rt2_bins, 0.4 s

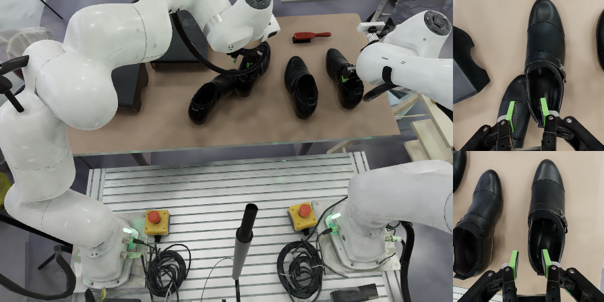R 417 -426 123, 32 15 -93, 12 -99 -12, 36. L 514 -71 123, 30 4 -95, -35 -92 -15, 36. Camera -212 27 933, 43 -2 -90, -7 -100 -1

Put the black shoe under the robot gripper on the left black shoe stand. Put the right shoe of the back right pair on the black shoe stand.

0 140 133 97 128 128 128 139 138 129 96 128 128 128 141
